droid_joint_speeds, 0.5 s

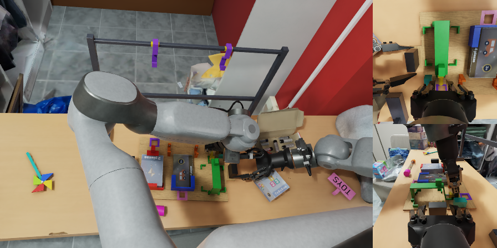R joints 22 17 -98 106 52 15 -30, 354 -107 40, 13 84 -53, 99 -15 0, 66. L joints 153 77 -96 -100 27 -3 65, 426 -49 27, 26 -4 -97, 15 99 0, 30. Camera 15 232 873, 53 -20 -83, -16 -98 14

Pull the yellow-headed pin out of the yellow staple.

[0.01, 0.00, 0.00, 0.02, -0.01, -0.02, 0.02, 0.63, 0.01, 0.00, 0.01, 0.00, 0.02, 0.00, -0.01, 0.99]
